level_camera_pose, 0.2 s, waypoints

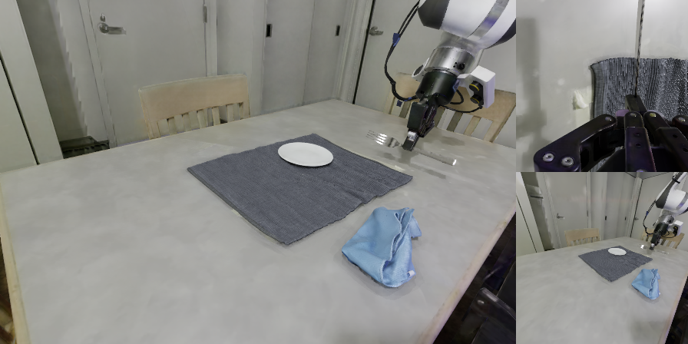R 362 250 620, -37 85 -38, -64 -52 -56, 2. Camera 325, 2 48 88, 100 -5 0
R591563405463585462436448444002

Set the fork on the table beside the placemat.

R599563403453578459442437448000
